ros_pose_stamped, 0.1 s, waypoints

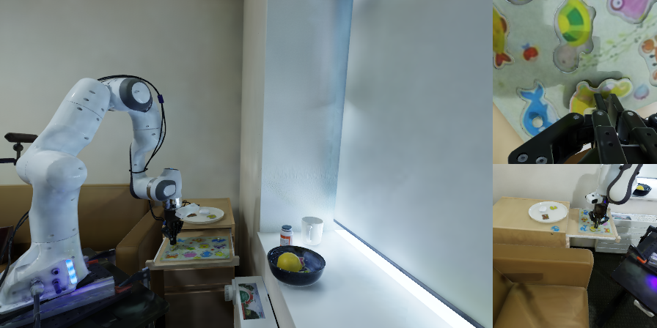R 447 77 -1, -1 1 -100, -97 -24 1, 11. Camera -204 -851 506, 79 60 -13, 61 -79 0
pose: {position: {x: 0.4474, y: 0.0770, z: -0.0006}, orientation: {x: -0.786, y: 0.618, z: 0.008, w: 0.001}}
gripper: {position: 0.0108}

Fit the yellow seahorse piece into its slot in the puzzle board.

pose: {position: {x: 0.4437, y: 0.0781, z: -0.0015}, orientation: {x: -0.787, y: 0.617, z: 0.010, w: 0.002}}
gripper: {position: 0.0000}
